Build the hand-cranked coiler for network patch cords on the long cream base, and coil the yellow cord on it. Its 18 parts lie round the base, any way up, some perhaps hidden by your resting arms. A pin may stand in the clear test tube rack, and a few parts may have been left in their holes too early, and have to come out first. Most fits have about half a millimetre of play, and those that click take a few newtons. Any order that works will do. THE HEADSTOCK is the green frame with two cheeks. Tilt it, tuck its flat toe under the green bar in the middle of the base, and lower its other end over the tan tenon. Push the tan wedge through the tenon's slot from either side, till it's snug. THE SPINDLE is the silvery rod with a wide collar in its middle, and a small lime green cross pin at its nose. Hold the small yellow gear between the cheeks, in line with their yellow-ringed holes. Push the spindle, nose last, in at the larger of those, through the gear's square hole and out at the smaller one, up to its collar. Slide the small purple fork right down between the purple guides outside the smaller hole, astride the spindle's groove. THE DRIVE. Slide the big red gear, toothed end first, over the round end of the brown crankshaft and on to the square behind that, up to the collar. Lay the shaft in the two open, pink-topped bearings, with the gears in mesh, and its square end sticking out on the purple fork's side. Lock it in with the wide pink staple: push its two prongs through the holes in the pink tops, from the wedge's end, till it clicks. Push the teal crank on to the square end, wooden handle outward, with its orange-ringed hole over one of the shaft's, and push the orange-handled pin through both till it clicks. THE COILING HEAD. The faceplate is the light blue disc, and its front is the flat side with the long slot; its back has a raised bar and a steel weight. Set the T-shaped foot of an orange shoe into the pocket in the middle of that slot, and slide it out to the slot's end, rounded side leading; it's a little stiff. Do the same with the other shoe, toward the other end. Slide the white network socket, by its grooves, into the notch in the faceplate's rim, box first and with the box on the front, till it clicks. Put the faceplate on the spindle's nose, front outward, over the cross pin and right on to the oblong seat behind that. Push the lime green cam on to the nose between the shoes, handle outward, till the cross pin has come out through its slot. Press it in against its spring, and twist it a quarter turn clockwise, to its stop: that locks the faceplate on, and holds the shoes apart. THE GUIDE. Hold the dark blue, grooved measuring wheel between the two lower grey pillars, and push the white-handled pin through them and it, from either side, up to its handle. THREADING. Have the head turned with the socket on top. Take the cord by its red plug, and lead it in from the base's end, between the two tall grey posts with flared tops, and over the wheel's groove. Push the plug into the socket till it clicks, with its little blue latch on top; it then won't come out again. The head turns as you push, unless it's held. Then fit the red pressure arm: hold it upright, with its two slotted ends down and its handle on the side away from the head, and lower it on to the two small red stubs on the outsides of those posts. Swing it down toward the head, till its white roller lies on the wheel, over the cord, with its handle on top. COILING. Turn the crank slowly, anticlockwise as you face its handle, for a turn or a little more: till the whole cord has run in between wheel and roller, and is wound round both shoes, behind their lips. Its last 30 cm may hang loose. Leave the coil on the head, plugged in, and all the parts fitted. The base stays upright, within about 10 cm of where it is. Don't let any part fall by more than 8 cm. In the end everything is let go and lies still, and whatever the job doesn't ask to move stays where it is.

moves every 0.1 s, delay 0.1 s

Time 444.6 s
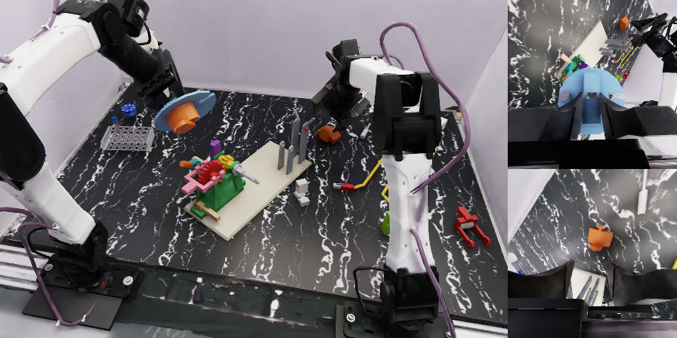C544 R548658468502583556573537443067 L460615420549579536581443516032

R497519498496497501500
R497519497496498501500
R497517497496498501500
R498511498498498501500
R498504499
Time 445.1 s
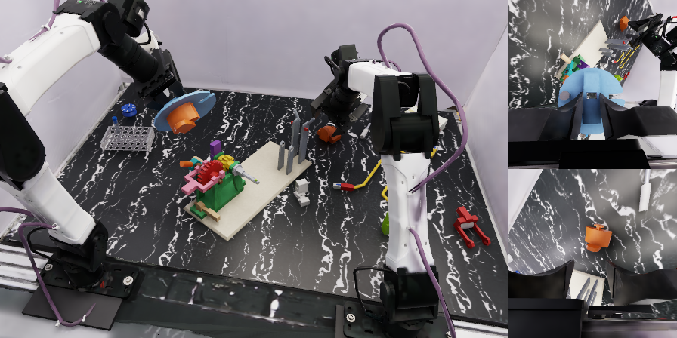C544 R547663468501585553573535442067 L460615420549579536581443516032

hold
R500498501
R501497501
R501497501
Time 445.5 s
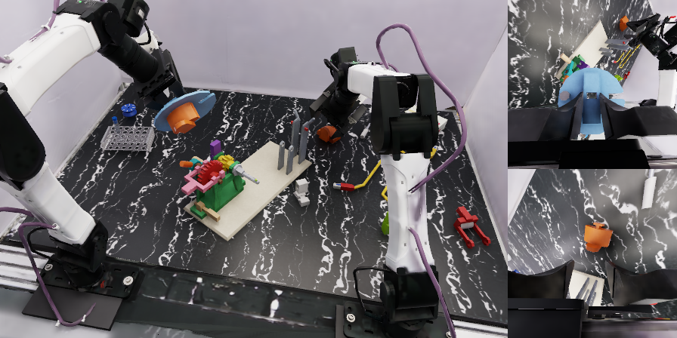C544 R547664468500585553574536443067 L460615420549579536581443516032

R501497501
R501497500
R501497500
R501497500
R501497500
R501497500
R503503503500501500500
R505508507
R505508507
R504512509499501500500
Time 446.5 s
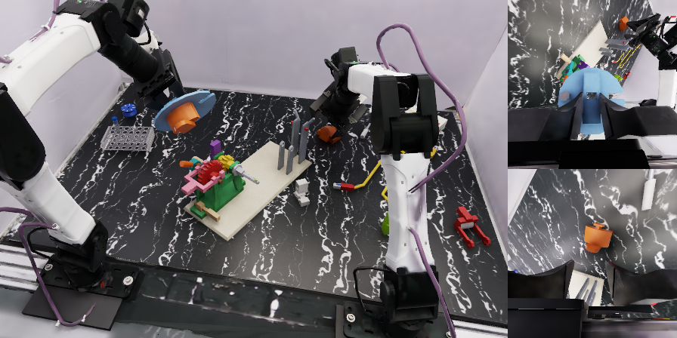C544 R548664468500585553574536443067 L460615420549579536581443516032

R502513510
R501512512
R501508510
R500506510500501500500
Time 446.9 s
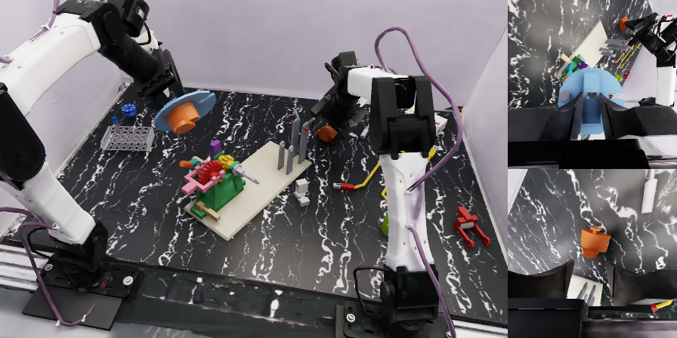C544 R548668469501586551574534442067 L460615420549579536581443516032

R500505510
R500506511
R501509509
R501508508
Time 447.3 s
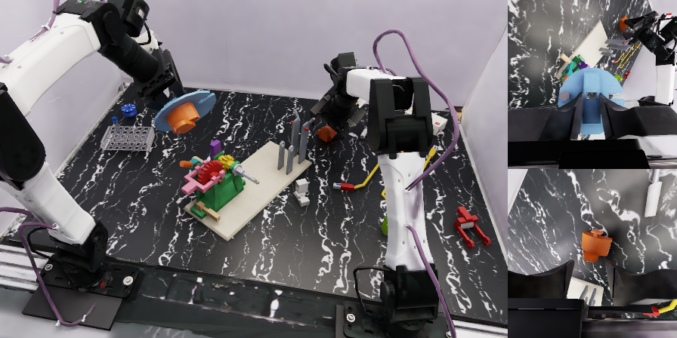C544 R548670471501586551574534442067 L460615420549579536581443516032

R501506508
R501502507
R501500507
R501499507
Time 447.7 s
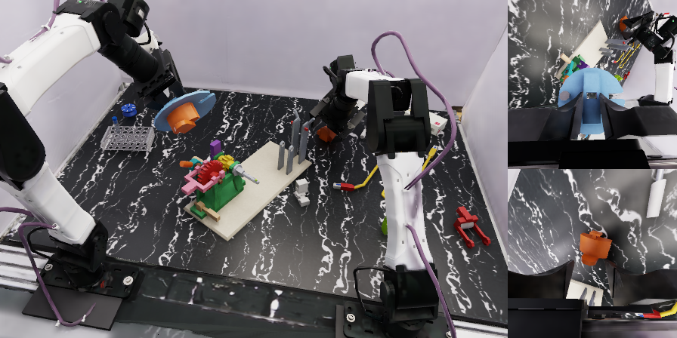C544 R548671471501586551574534441067 L460615420549579536581443516032

R501500507
R501500505
R501502502
R501503500
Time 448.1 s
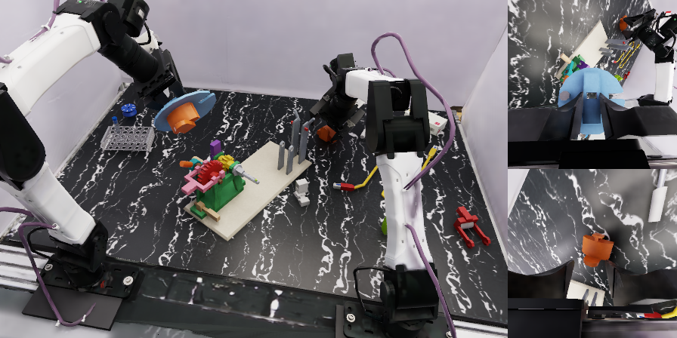C544 R548670473501585552574535442067 L460615420549579536581443516032

R500503500
R500503499
R500503499
R501503498
R501503498
R501503498
R501503498
R501502498
R500503498498500500460
